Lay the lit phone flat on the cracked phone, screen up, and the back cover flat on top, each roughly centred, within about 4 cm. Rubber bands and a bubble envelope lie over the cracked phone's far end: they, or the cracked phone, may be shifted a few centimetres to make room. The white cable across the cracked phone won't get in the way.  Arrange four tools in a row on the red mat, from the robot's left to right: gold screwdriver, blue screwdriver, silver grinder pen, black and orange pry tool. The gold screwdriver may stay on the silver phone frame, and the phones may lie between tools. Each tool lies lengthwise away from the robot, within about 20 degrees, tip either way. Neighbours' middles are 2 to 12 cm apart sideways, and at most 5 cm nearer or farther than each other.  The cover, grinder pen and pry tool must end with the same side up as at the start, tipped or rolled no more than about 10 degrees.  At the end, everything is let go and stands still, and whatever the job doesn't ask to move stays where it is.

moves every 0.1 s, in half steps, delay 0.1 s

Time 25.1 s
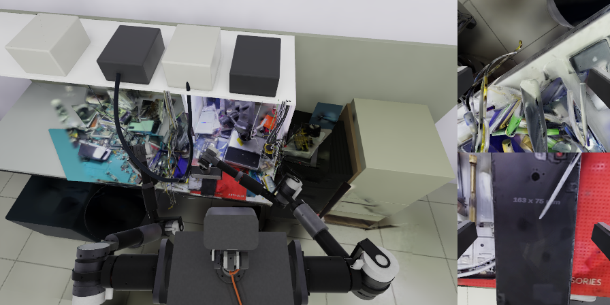C559 R473802394500597526600502494082e555743340 L397797383499600498425501567082e425775318

R509504492497486502500e517522496
R515504490495480503500e526532492
R521504488495474506500e534540489
R528504491494472509500e540548484
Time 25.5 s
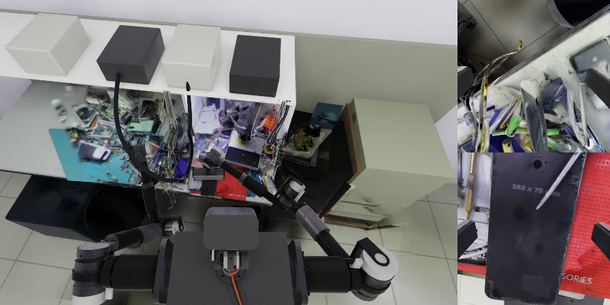C559 R475802391493597522599505510082e559749338 L397797383499600498425501567082e425775318

R541506496496472508500e544552479
R553504500498470508500e548556474
R567504505500470507500e554558470
R579504509505472507500e556558464
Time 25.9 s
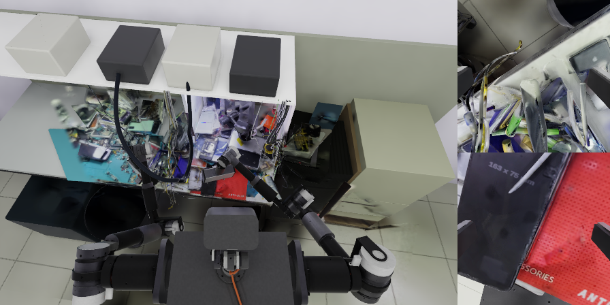C559 R486802391483597518594510534082e570760333 L397797383499600498425501567082e425775318

R590504511506474505500e559558459
R601508513507476503500e558554458
R607508514510478500500e556550454
R609508510511482498500e555546453
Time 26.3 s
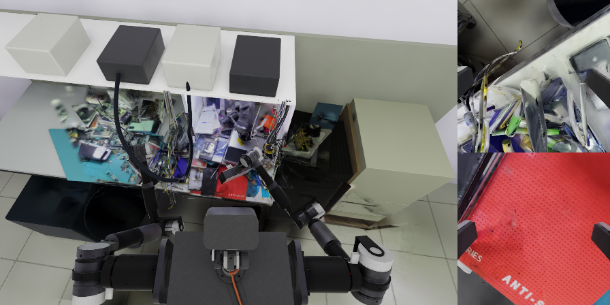C559 R506803394477595521584509553082e581771325 L397797383499600498425501567082e425775318

R605510508509486496500e550538456
R595508505509488496500e545532459
R582506502507490495500e537526465
R562506501507494495500e526518475
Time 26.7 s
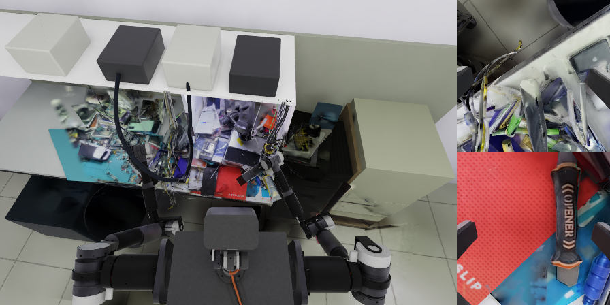C559 R525804395477594525578502562082e590778317 L397797383499600498425501567082e425775318

R537504501e518510483
R516502499e507504493
hold
hold
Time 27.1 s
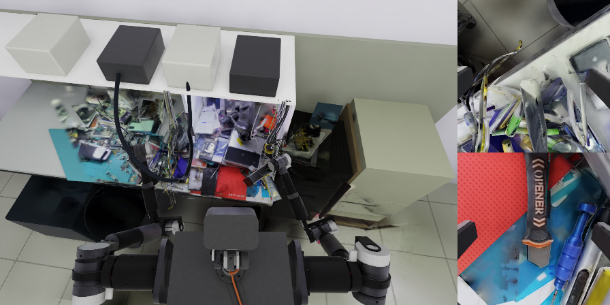C559 R530804395478594526578501563082e592780314 L397797383499600498425501567082e425775318

hold
hold
R496506505500498500460
R492510510500496500460
R491510511500498500480
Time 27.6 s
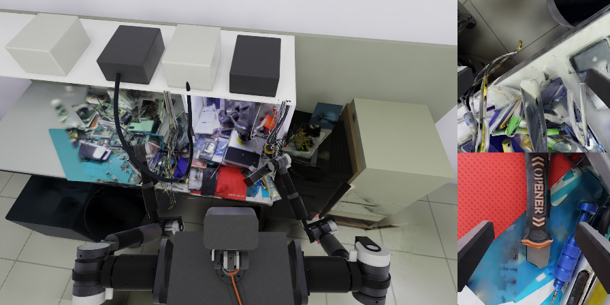C559 R530806396478594526577501563046e592780315 L397797383499600498425501567082e425775318

R492508510500498500491
R494508509
R494506509
R495506506500498500500
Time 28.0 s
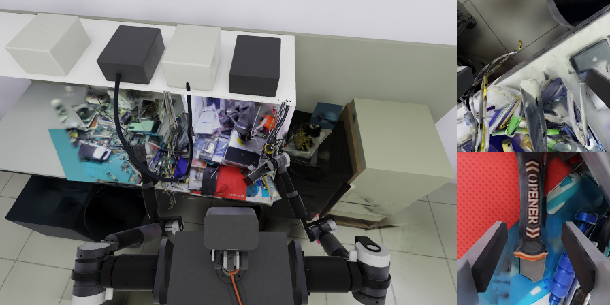C559 R529808398478594525577501564038e592779315 L397797383499600498425501567082e425775318

R495506506
R496504505
R498504504
R498506504
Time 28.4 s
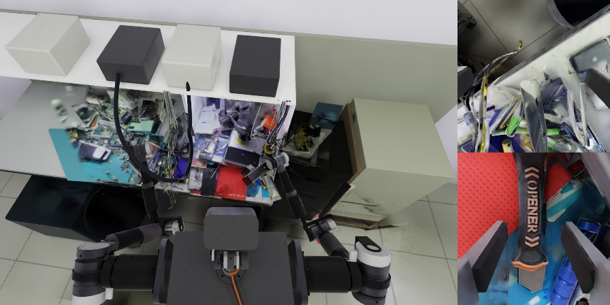C559 R529809399478594526577500564038e592779316 L397797383499600498425501567082e425775318

R497506502
R498506501
R498506501
R498504501
